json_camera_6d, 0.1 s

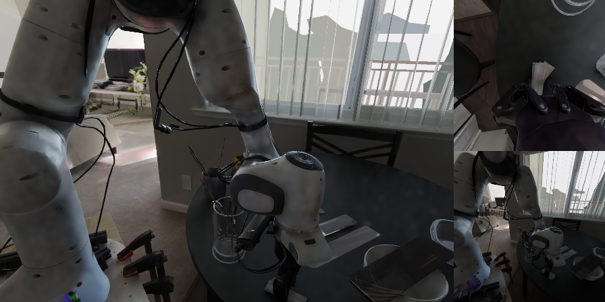R 140 330 619, -1 92 40, 53 -34 78, 52. Camera 562, 1 -92 -39
{"arm": {"position": [0.140, 0.330, 0.619], "rotation": [-0.850, -0.216, 0.480, 0.526, -0.337, 0.781], "gripper": 0.052}}

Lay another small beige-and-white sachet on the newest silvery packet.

{"arm": {"position": [0.138, 0.329, 0.619], "rotation": [-0.850, -0.217, 0.479, 0.526, -0.335, 0.782], "gripper": 0.048}}
